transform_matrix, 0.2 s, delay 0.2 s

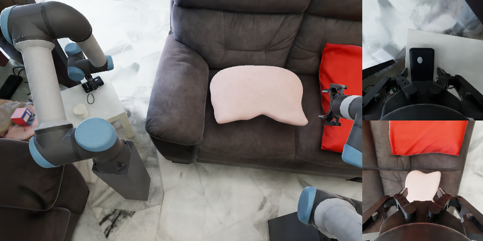R 374 -287 775, 59 13 -80, -78 -17 -61, 85. L 451 873 375, 0 0 -100, -60 -80 0, 85. Camera -225 84 1492, 46 15 -88, 29 -96 -1
right matrix: 0.210 -0.777 0.593 0.374 -0.978 -0.167 0.128 -0.287 0.000 -0.607 -0.795 0.775; gripper: 0.085
left matrix: 0.802 -0.597 0.002 0.451 -0.597 -0.802 -0.001 0.873 0.002 -0.001 -1.000 0.375; gripper: 0.085

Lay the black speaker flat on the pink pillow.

right matrix: 0.210 -0.777 0.594 0.374 -0.978 -0.166 0.128 -0.287 0.000 -0.608 -0.794 0.775
left matrix: 0.802 -0.597 -0.006 0.451 -0.597 -0.802 -0.005 0.873 -0.001 0.008 -1.000 0.373; gripper: 0.044
